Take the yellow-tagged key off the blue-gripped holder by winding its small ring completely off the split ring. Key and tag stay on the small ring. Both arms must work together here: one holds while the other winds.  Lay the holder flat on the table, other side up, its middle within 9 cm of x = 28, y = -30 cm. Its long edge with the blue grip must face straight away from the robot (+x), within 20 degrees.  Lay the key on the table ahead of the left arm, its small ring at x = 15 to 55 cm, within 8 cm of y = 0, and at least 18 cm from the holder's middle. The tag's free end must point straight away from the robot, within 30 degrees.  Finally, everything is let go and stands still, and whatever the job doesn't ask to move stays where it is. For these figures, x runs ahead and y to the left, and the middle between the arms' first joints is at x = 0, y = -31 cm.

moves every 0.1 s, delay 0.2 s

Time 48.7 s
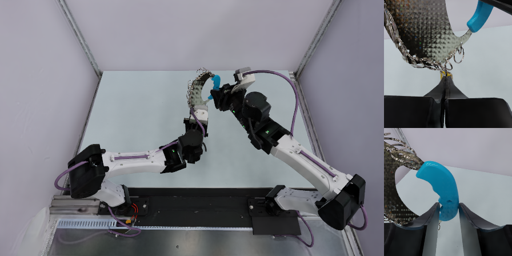C559 R520650380451503587586520547027 L508674369514502599599502486000

hold
R504503502497501506490 L499500498500500500514
R507507503494502512490 L499500496500500500512
R510510504492502517490 L499500495500500500511
R509511502492501518490 L498500494
R506505500494500519490 L497500495
R502495497498499516490 L497500495
R501493495498499515490 L497500495
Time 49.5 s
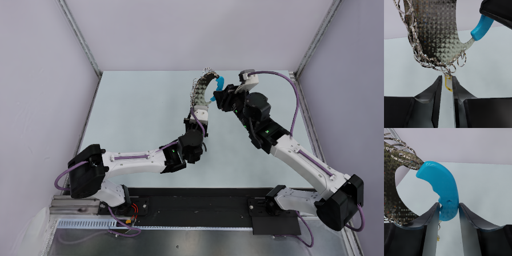C559 R523656382455507589586532540027 L508674369514502599599502486013

R501492495499499515490 L497501494
R503494496498500516490 L497501493
R504495497498500516490 L497501493
R503493497499499513490 L496501494
R501490496501499510490 L495502496
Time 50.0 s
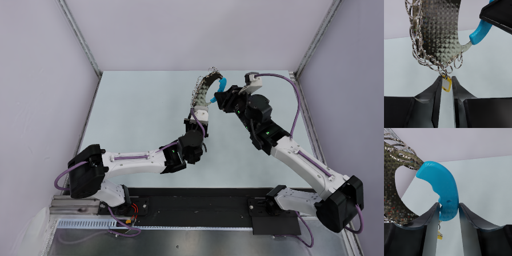C559 R524659382456507589582545537027 L508674368515501599599502485013

R499488495503498508490 L495502496
R499488495503498506490 L496503496
R499489495503498505490 L496503496
R499489496503499505490 L497503497
R500490496503499504490 L498502498
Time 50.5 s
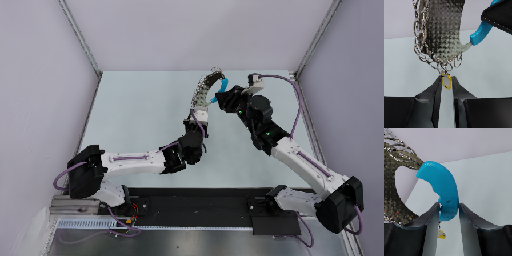C559 R525659383456507589579550535027 L508674367515501599599502485013

R500493498502500503490
R500497499
hold
R499503500
R500503500
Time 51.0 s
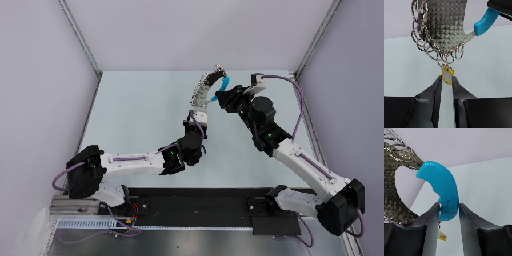C559 R525655382455502589576553537027 L507674367514502599599502486013

R500503500
R500502500
R500502500
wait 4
L501499503
L501498506
L501498506
L502498508
L503497509
L503497509
L502497509
L503497508
L503497507
L503497507
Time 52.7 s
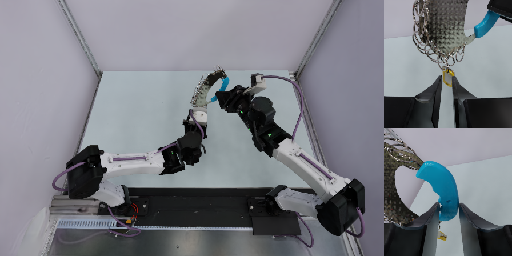C559 R525656381455503589576553537027 L507674367514502599599502486013

L503497507
L503497506
L504498504
L503500502
L502501501
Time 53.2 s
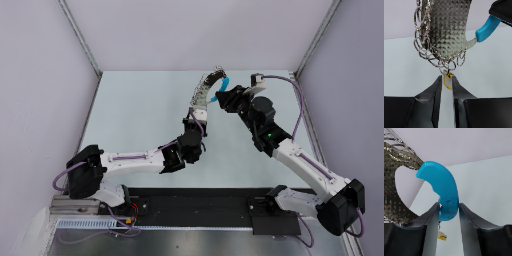C559 R525656381455503589576553537027 L507673369514501599599502486013

hold
hold
hold
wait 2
L499500500500499500488
L499500500500499500488
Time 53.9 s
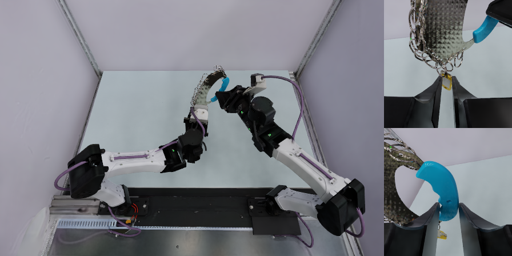C559 R525656381455503589576553537027 L508673369514502599599502485013

L499500500500499500494
hold
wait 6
R498500501500499500490 L500500500498500493499
R497500502500498499490 L500499500496501486499
R497499502501497499490 L500499500494501480499
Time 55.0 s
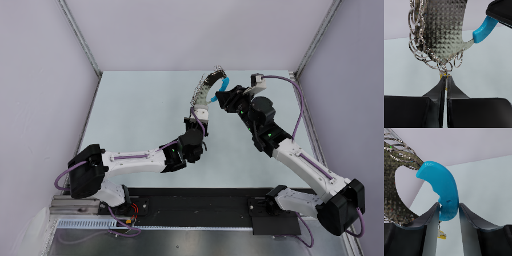C559 R525656381455503589576553537027 L508673369514502599599502486002

R496499502501496499490 L499498500494502477499
R496496502502495499490 L498496499493502474499
R497494502502495499490 L498494498493503473499
R496494503502495499490 L497494498493502472499
R495493503503495499490 L497494498493501472499
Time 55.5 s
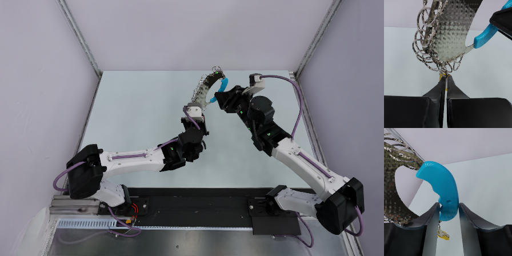C559 R524657382453504588576553538027 L509675369515505599597482486002

R496493503503495499490 L498494497493501472499
R496493503503495498490 L498494497493501472499
R497492503503495498490 L497494497493501472499
R497492503503495498490 L497494498493501472499
R496493505503493499490 L496495498491503472499
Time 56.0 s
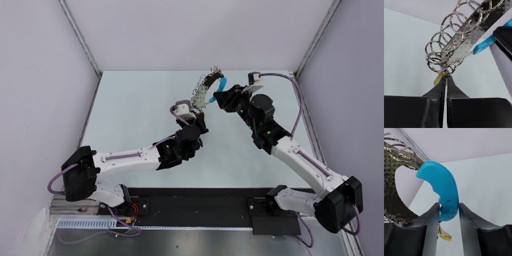C559 R523657382449504586574552542027 L510674369517509598588454489002

R495495507502490499490 L497497497489505473499
R493496509502487499490 L496498497487507473499
R492496508502486499490 L497498496486508474499
R491496507502486499490 L498497495486508474499
R491497506502485499490 L500497494486508474499
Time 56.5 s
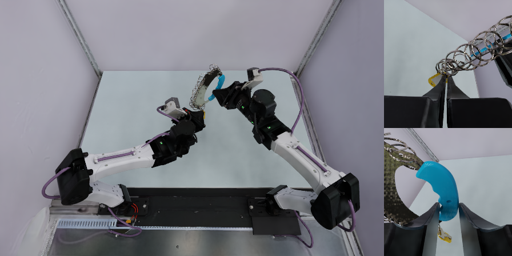C559 R522656384442504581570552548027 L509673370523515596570429494002

R491495506503485499490 L501497493485507474499
R491494506503485500490 L501496493484507475499
R490491504504484500490 L501497493483507476499
R489488503505484501490 L501496493483507476499
R490487503505484501490 L502493493483506476499
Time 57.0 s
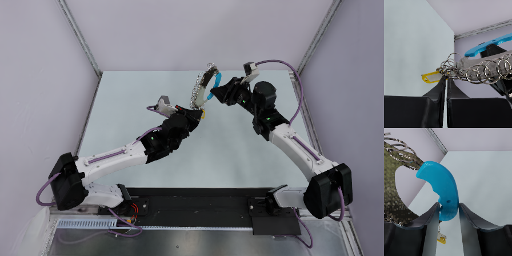C559 R520659387431506572563553556027 L508673370533523592548413505002

R490488503505484501490 L503490493483506476499
R490489503505485501490 L503490492485507477499
R490490503505485501490 L503491492488508479499
R490491502505486501490 L502491492489509480499
R490491503504486500490 L502492492490510480499
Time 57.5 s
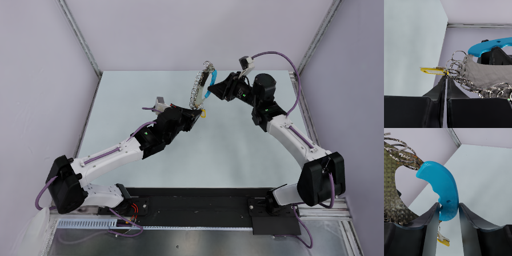C559 R516658389420505560553554566027 L508673371542532585527406522002

R490493503504487500490 L502495492490510481499
R490495503503487500490 L502497491490510482499
R491498502503487500490 L503498490490510482499
R492498502502488500490 L503497491490510482499
R495496501503491500490 L503496491493508485499
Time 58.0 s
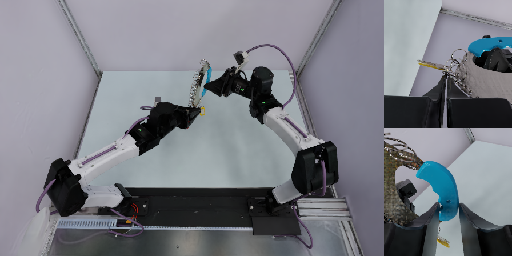C559 R513657391412503548542553573027 L508671371554534577511406534002

R495494500505492499490 L503495491498507484499
R495493498506493499490 L503495491502505482499
R494493498508493498490 L502495492504504479499
R493493498508493498490 L501495493505504477499
R495492498507495498490 L502493493504505482499
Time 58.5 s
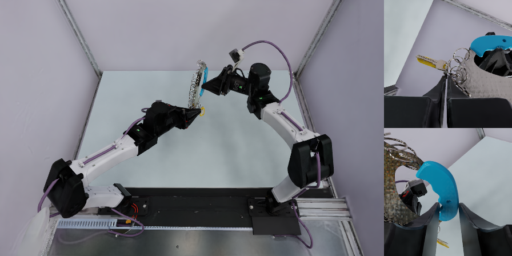C559 R510658391408503539535552578027 L508672371562530572497409541002

R496492499505496499490 L502491493504504487499
R498493499504498500490 L503491493503504492499
R499496499 L502495493503503494499
R499499500 L501498493502503496499
L501500494501503497499
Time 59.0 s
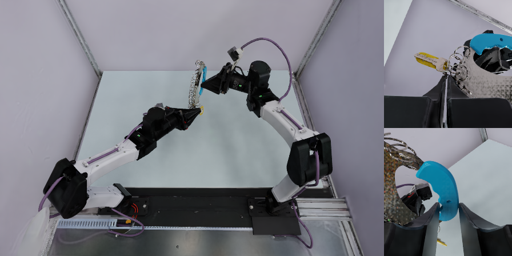C559 R510656391407502536533547582027 L508670370567519572484409538002

L501500494501503498499
L501498495501502498499
L500499497
L499499498
R500498501 L499498498
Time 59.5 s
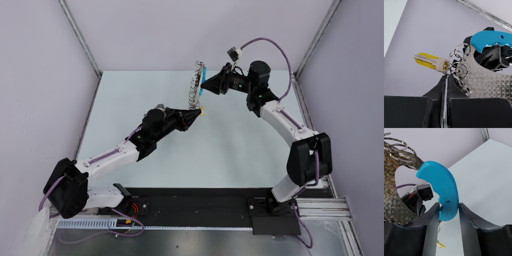C559 R509656391406502535532546583027 L508671369569516571482409538002

R500498501 L499499499
L500500499
hold
L500502500
L500502500
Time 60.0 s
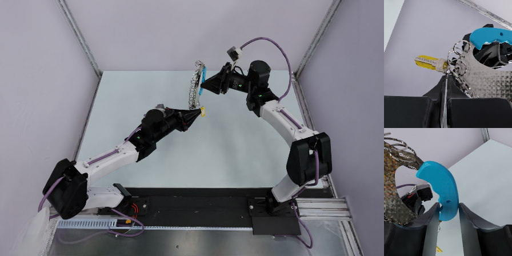C559 R509656391406502535532546583027 L508670369569515571481409537002

hold
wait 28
R499499498501500499490 L500500500502500497499
R497498496502500499490 L500500500505500494499
R496498494503500498490 L500500500506500492499
R496498494503500498490 L500500501505500493499
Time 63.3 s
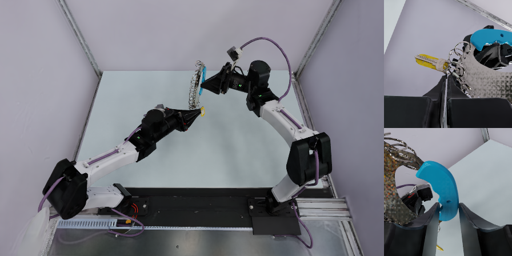C559 R509656391406502535532545583027 L508670369569515571481409537002

R497498495 L501499502503500495499
R499498497 L502499502502500496499
R500497497 L502499501501500497499
R500497496 L502499501501500497499
R500497496
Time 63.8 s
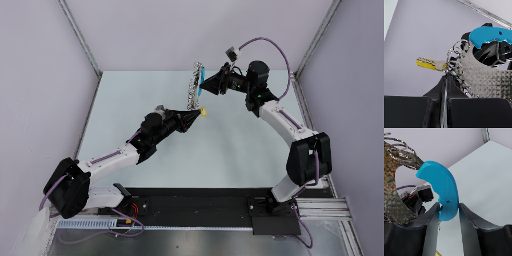C559 R508656390406502534531543585027 L508670369569509572477409534002

R500497496
R500497496
R500497496
R500498498
hold
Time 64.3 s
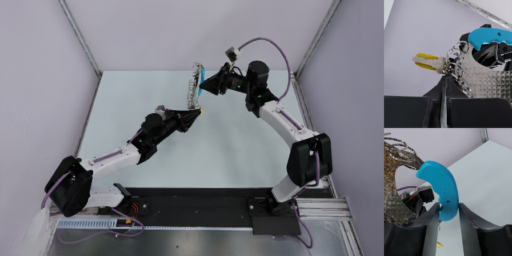C559 R508656390406502535532542585027 L508670369569507572475409533002

hold
hold
hold
hold
hold
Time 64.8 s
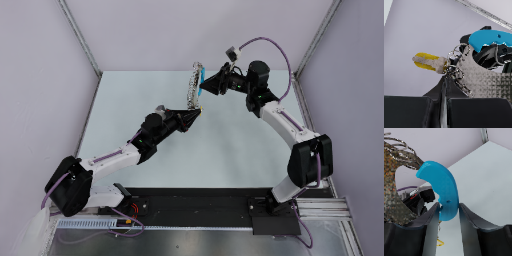C559 R508655390406502535533542585027 L508670369569506572475409533002

hold
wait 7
L500502500500500500514
L500502500500500500509
L496502496500500500510
R500503500 L493500493
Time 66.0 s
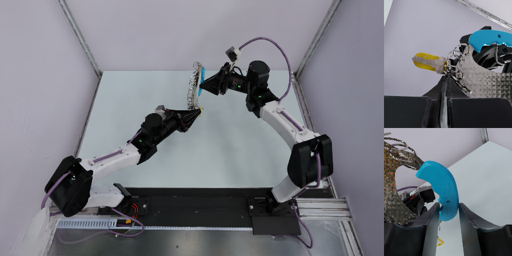C559 R508655390406502535533542585027 L508670369570507572475409533007

R500503500 L487500486
R500503500 L483495480
R503502499500504500490 L487491480508498504500
R506502498500507500490 L493491484513497510500
R509502497500510500490 L499495490516494516500
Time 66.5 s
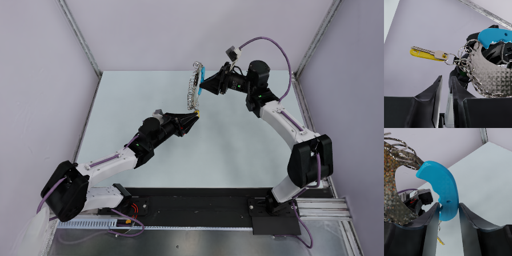C559 R508655390406502535533542585027 L505673365570508571476409534012

R512501494501513500490 L502501491518493520500
R513495492502514500490 L502502492519492521500
R513492491503515500490 L500499493520491521500
R514493493503515499490 L499498495520490521500
R514498494502516499490 L499498496520489522500
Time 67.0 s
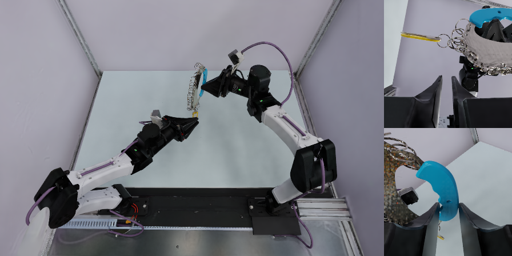C559 R510656389410503544541542581027 L506673360566508575492402517012

R514502496501516498490 L499498498520489523500
R514504496501516498490 L499498499520489523500
R514503496501516498490 L499497501519489523500
R516503496501516498490 L500497501519489523500
R516501495502516498490 L501497503518489523500
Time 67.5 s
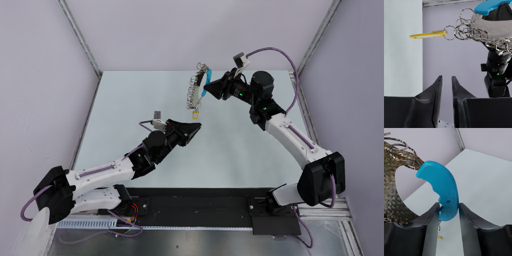C559 R513654387418502557553540575027 L508676357558508581518402497012

R516501495502516498490 L502494504518489523500
R515502495502516498490 L502490506519489522500
R515502495502517498490 L503486507519489520500
R515502496501517498490 L502485508518490520500
R516502496501517498490 L502485508518490520500
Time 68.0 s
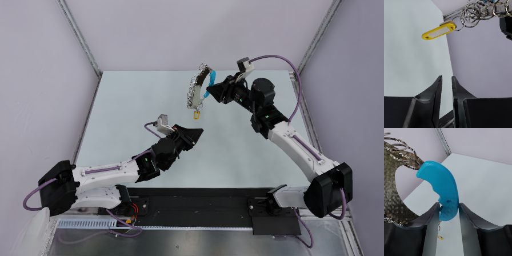C559 R516653385428503569564538566027 L509682355548511587549414483012

R517502496502517498490 L502485509517490520500
R517503496502517498490 L502486508516490520500
R517503495502517498490 L502487509515490521500
R516502495502517498490 L500487510515490521500
R515502498501514498490 L500487510514490522500
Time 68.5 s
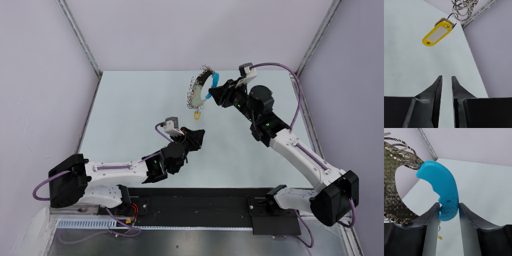C559 R518653383439503579575537556027 L510686357539509592573436476012

R513502500501510499490 L499488510513490522500
R512503502501507499490 L499488510512490522500
R510502501501505499490 L498489511512490522500
R508502500501504499490 L497489511511491521500
R507501499501503499490 L497489510510491520500
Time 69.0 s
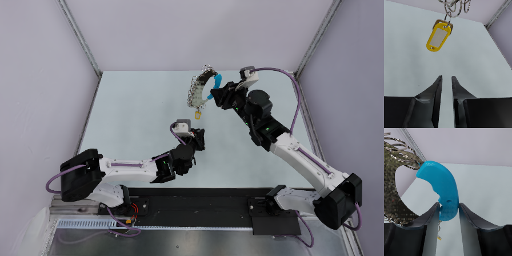C559 R520653382448504585581535548027 L509688360528507596591465476012

R505501499 L498486507508493516500
R503500499 L498485507507493515500
L498486507507493515500
L498488506506494513500
L500489504504495509500
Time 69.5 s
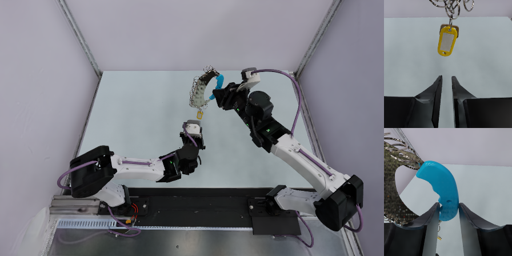C559 R522654382451504587582534545027 L507690363519505598598492482012

R499498500 L501487502503497504500
R499498500 L503485502503498499500
R499498500 L504486501502499498500
R499498500 L504487501502499497500
R499498500 L504488501502499497500
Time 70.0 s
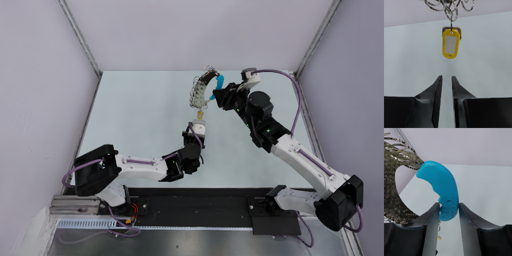C559 R522654382451504587583534545027 L506690365514504599599504485012

L504489500502499497500
R499498500 L503493500
L502497499
hold
hold
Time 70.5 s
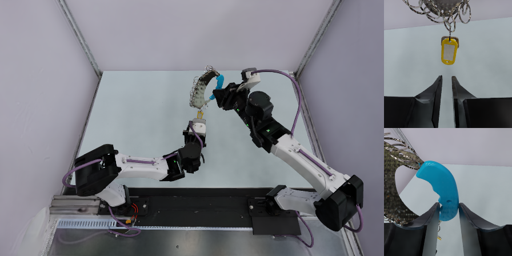C559 R522654382451504587583534545027 L507687365513501599599502487012

hold
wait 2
L506503501
L510505502
L512507503
L509505502
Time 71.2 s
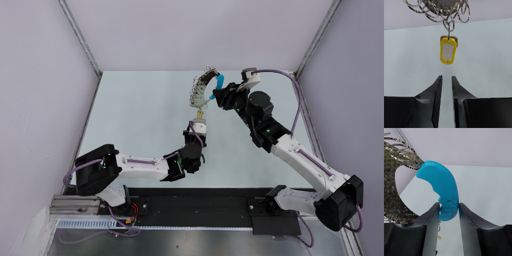C559 R522653382451503587582534545027 L507687365513501599599502487012

L507502502
L507500502
L508501502
L508503502
L507503502
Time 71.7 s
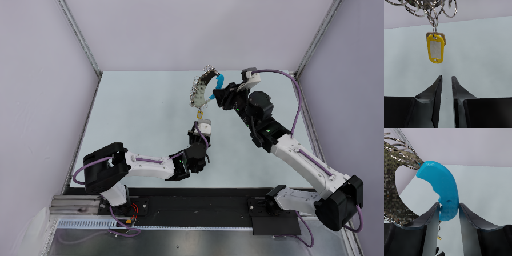C559 R522653382451503587582534545027 L511689366513501599599503486012

L504501501
L502499501
hold
hold
hold
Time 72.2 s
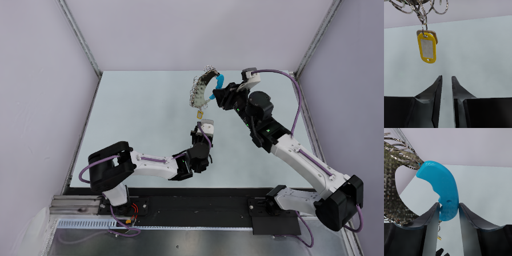C559 R522653382451503587582534545027 L513690367514501599599503486012

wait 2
L496493498500501500500
L493486496
L490479495
L487473495500502500500
L486471497
L487473501499503501500
L488476506499503502500
L490478509499504503500
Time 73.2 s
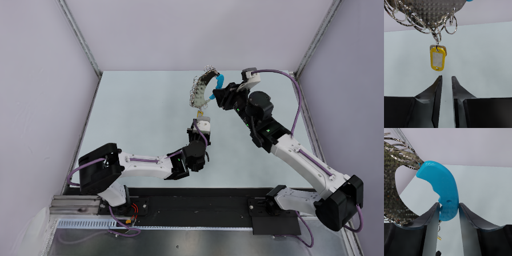C559 R522653382451503587582534545027 L510683365514500599599500486012

L491486509499503503500
L493492506499502503500
L496498503499502503500
L497499502499502503500
L496498502
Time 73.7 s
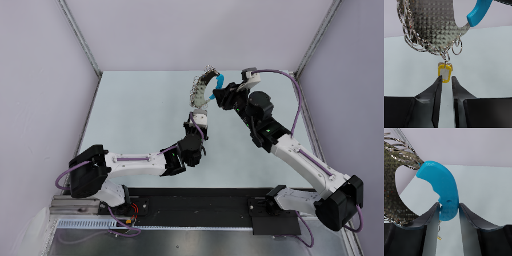C559 R522653382451503587582534545027 L509677367516500599599500484012

L496497502
L496496502
L496496501
L498498500
hold
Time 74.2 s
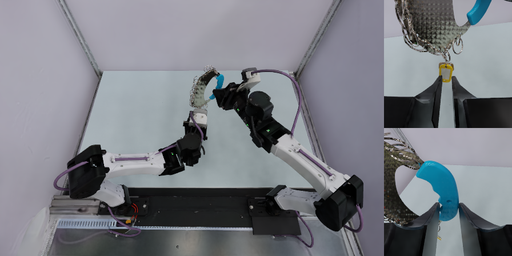C559 R522653382451503587582534545027 L508676367517502598598502483012

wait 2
L501500503
L501500506
L502499508
L503500509
L504502509
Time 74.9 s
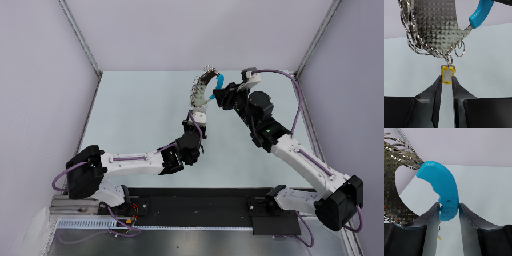C559 R522653382451503587582534545027 L507675368517501598598502483012

L505505507
L505507505
L506508503
L505508502
L505508502
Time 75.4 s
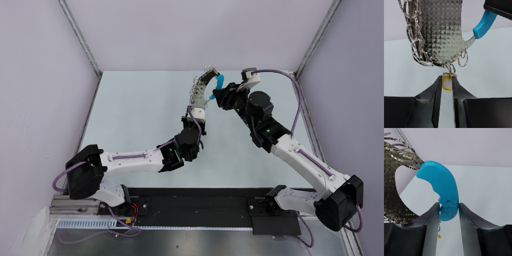C559 R522653382451503587582534545027 L507674370517500599599500483012

L504507501
L502504501
hold
hold
hold
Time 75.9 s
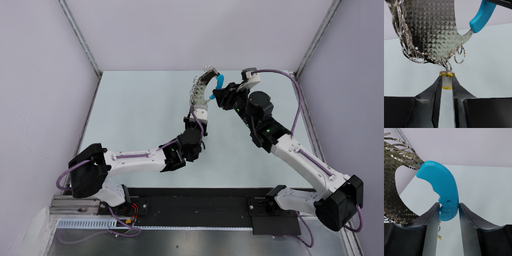C559 R522653382451503587582534545027 L508676371518502598598503482012

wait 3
L499498500
L499498500500500500488
L499498500500500500488
L499499500500500500493
hold
hold
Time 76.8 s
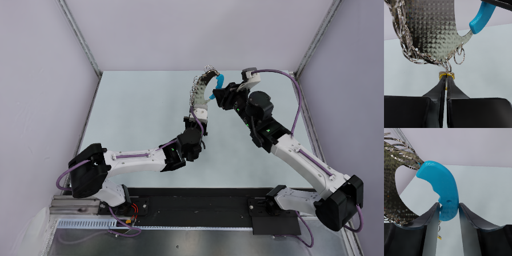C559 R522653382451503587582534545027 L508676371517502598598502483002

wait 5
R499500501501496499490 L499499499501502507499
R497499502502492498490 L499499500503505514499
R496499504502489497490 L499499500504507520499
R495497505503487497490 L499499500505508523499
R495497505504486496490 L499500499506509524499
R494498503504485496490 L499501498507509525499
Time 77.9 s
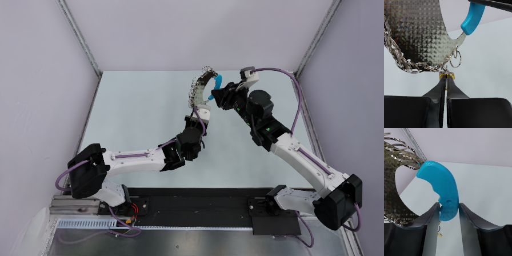C559 R521654382445504584580534550027 L508675371521502598597514479002

R493498502504485496490 L498502498508509526499
R493497501505484496490 L497505498508509527499
R492498500504484496490 L498506498509509526499
R493498500505484496490 L498507498509509526499
R495498498504488497490 L498507498510508526499
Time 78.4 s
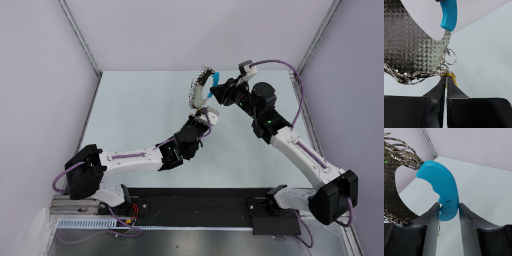C559 R519653384433503575572530563027 L508674372530502595586543472002

R497499496503492498490 L498505498510507525499
R499500496502495499490 L498503498511506524499
R501500497 L498501498512505523499
R502501497 L498502498512505523499
R502501497501499500490 L498502498512504523499
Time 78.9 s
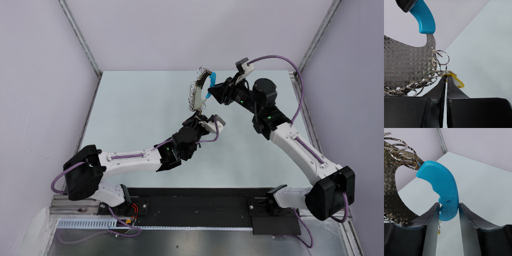C559 R517653383426504567565527571027 L507674372538504592565570470002

R502502497 L498502498512504523499
R502502497500500501490 L498502498513504523499
R502503496 L499503498513505523499
R502504495 L499503498513505523499
R502504495499500501490 L499503499513505523499
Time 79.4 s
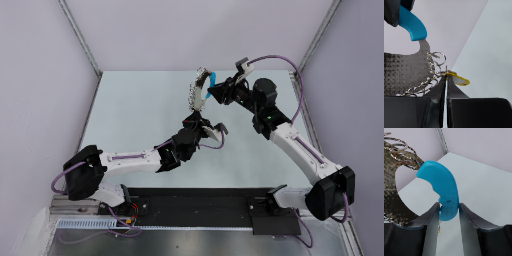C559 R517652383425503566564527572027 L507674372541503591541589478002

R503504495 L500503498513505523499
R503504496 L501503498510505516499
R503504495 L501504497506504510499
R503504495 L500504498503502504499
R503504495 L499505498
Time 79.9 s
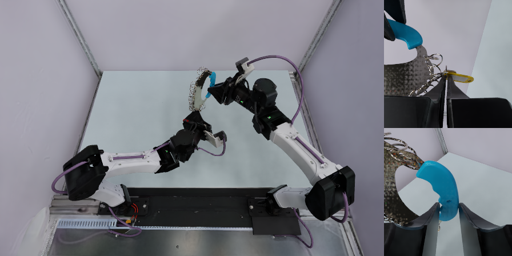C559 R517652383425503566565527571027 L507673372545503589515598489002

R503504496 L498505498
R502504497 L498505498
R501503499 L498505498
L499503498
hold
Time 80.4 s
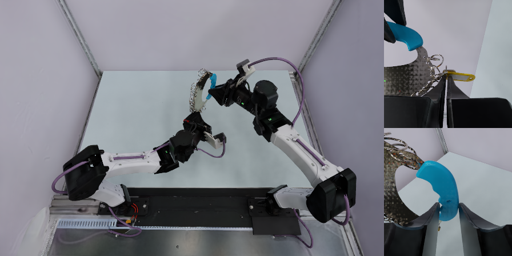C559 R517653382425503566565527571027 L507673372546503589512599491002

hold
R500498500
hold
hold
hold
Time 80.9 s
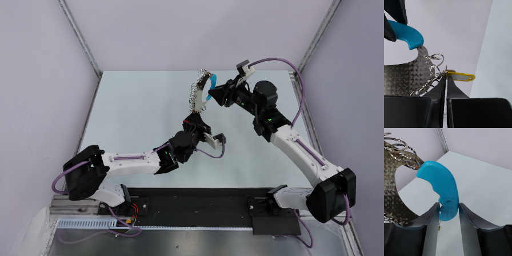C559 R517654382425503566565528571027 L506674372546502589513599491002

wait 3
R500501501497500504490
R500504502493500507490
R500505502493499507490
R500507502491499508490 L500502500
R500508503490499510490 L500503501
R499508503491499509490 L500504501
R497506502493499507490 L501504500
R496504502495498505490 L501504500
